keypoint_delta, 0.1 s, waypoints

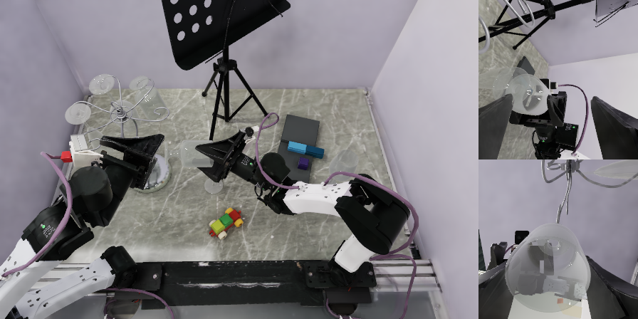R -84 668 422, -86 -21 46, -22 97 4, 67. L -181 583 376, 21 14 97, 36 -93 6, 89. Camera 966, 2 85 52, 100 -2 0

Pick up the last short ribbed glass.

R506491499506505501503466496 L500500500500497500496506499
